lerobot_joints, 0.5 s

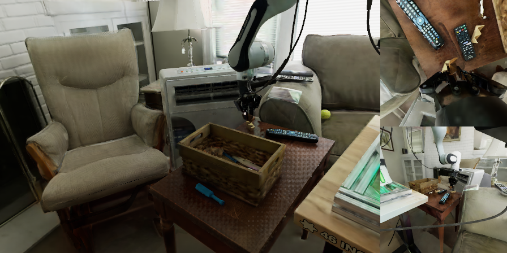R joints -16 50 -1 -105 1 147 0, 558 -167 73, -14 4 -99, 30 95 0, 23. Camera -13 674 531, 68 -58 -44, -67 -74 -7
{"j1.pos": -15.6, "j2.pos": 49.5, "j3.pos": -1.1, "j4.pos": -104.5, "j5.pos": 1.5, "j6.pos": 146.8, "j7.pos": 0.3, "grip.pos": 27}

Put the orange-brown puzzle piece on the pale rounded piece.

{"j1.pos": -17.3, "j2.pos": 54.6, "j3.pos": -1.3, "j4.pos": -100.3, "j5.pos": 1.2, "j6.pos": 147.9, "j7.pos": -1.2, "grip.pos": 0}
